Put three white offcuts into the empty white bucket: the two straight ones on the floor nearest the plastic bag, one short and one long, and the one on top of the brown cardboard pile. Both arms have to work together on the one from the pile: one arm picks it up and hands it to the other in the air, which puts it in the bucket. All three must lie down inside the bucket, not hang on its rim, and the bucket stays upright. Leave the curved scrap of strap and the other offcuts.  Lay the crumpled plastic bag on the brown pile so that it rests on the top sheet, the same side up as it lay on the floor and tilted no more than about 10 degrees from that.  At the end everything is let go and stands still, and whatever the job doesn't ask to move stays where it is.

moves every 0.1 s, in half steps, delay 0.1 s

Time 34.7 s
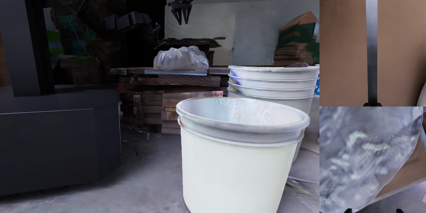C514 R530450460522593530577503437031e507398371 L495468539549583525563485424004e407434554

R485512456517506508500 L480496437493520499500
R487514438518508510500 L476490423492524497500
R497516451512506508500 L482496447495516498500
R490512458513504509500 L482496447495516498500
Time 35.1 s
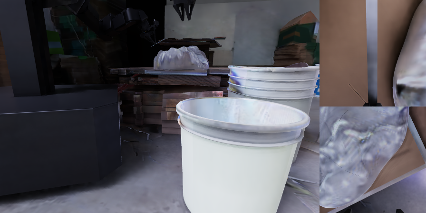C514 R530450450522590538573510433031e507402357 L492465527554583515553480418004e406434554

R483510457518506510500 L480496437493520499500
R488510435520510511500 L476490423494524496500
R496514449513508509500e493550437 L484496446495518498500
R488512459512506508500e493550446 L488500440495518498500
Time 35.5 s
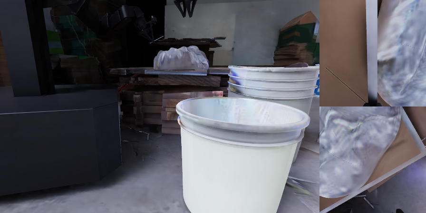C514 R530449439521586546568521430031e506407343 L489463517557582505542476413004e405435554

R481508463517506508500 L488500431492520497500
R483508439520508511500 L488496411491526495500
R495510452513508509500 L492500435493518499500
R489510461513506509500 L496500434494518496500
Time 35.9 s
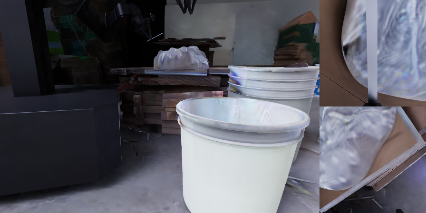C514 R529448430522581554564530429031e502414331 L487461506559581496532472409004e407437553

R477506464518506510500 L499498426493520494500
R480508441518510511500 L499496406491528495500
R492512453511508510500 L501498434494520496500
R486508465512506508500e474542457 L502500437494518496500e539530484
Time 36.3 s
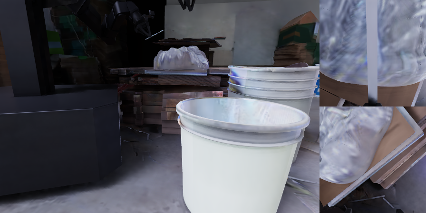C514 R526448421521577561558540429031e497419320 L487460494561578486520468407004e413441552

R477504464518506510500e468550453 L505502425492520497500
R473510446521508512500 L507502404490524493500
R489510457513508509500 L502506433494518496500
R489506470510504507500 L507502438496518495500
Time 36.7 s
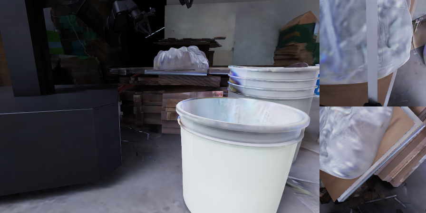C514 R523447413521570568552550431031e490425310 L488460482561575476508463407004e422446548

R481504478513502509500 L514502430495518494500
R481508463514506511500 L518502408492524493500
R492510468508508507500e471540474 L509504437494516496500
R495508489e491538495 L514504443496514495500
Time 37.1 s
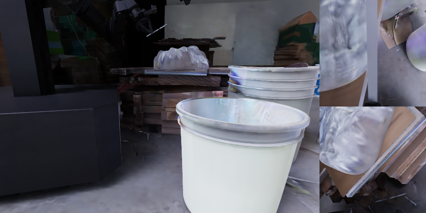C514 R521446407521566572548557434031e485428304 L490460470561572467497460408004e430450544

R493510510 L522506433495516494500
R492510512 L526508413493520494500
R496510506 L522510446495512498500
R496510506 L527512453497510497500e534536463
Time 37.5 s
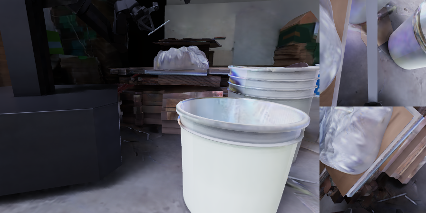C514 R520446407520566573548558434031e484431304 L493459458561567458484458411004e438455538

R496508506e503524507 L535514442496510495500e538542454
R497502503e503522507 L536524420491516500500
R497502503 L524522447495510502500
R499500498 L528524454496506502500
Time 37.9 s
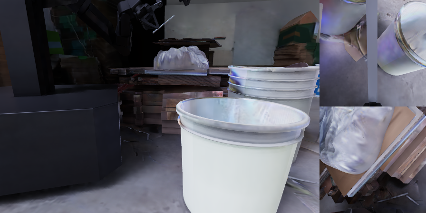C514 R520447408519565573548559435031e484434305 L499459448562562452475457413004e445460531

L534524439497512497500
L537526422495516498500
L528526450496508502500
L529524454496506500500
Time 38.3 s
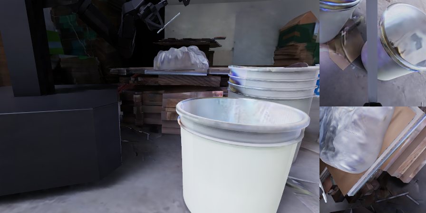C514 R520447408519565573548559435031e484434305 L504461437560558445466456417004e449464525

Re502514504 L532522444497510497500
Re502516504 L530526436496510500500
R498500505 L527524448496508502500e519528456
R498500505 L518522472
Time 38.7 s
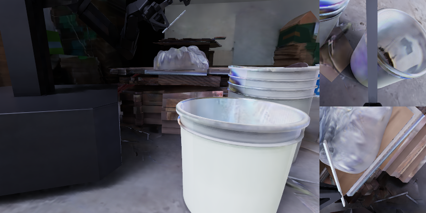C514 R520447408519565573548559435031e484435305 L509462428559553440458457420004e453467519

L516520473497502503500
L517514475497504499500
L516514468
L513518474499502503500
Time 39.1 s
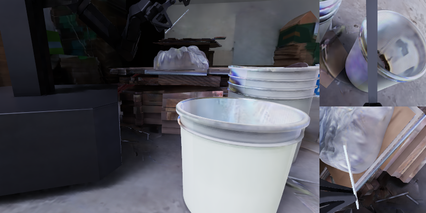C514 R520447408519565573548559435031e484436305 L511463425558552438455456422004e454468516

L511516475
L510516478499504503500
L511514475
L512516477499502503500
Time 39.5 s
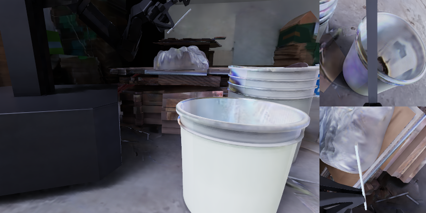C514 R520447408519565573548559435031e484436305 L513463422558551437454457423004e456469514

L508514479
L504514485
L503512488
L503512488
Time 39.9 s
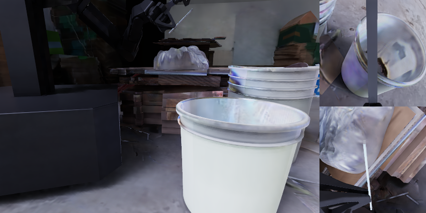C514 R520447408519565573548559435031e484436305 L514463421558551436453456423004e456469513

L503512488
L500508491
L500506496
L499506498
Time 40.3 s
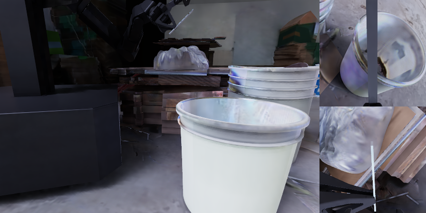C514 R520447408519565573548559435031e484436305 L514464419557551436453456423004e457470512

L499504498
hold
hold
hold
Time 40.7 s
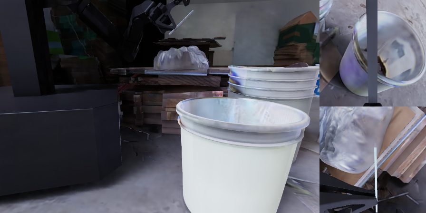C514 R520447408519565573548559435031e485437306 L514465419557552436453456423004e457470512

hold
R506518519
R513536538
R508546547
R510548537
R517538527
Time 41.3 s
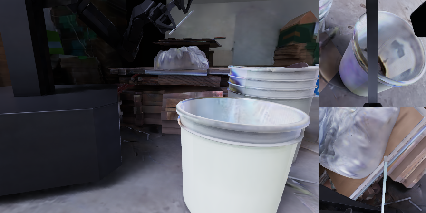C514 R521453416519565574550558436031e489440311 L514465419557552436453456423004e457470512

R515536528
R510524517498500501494
R506514504498500501494
R508508494498502501488
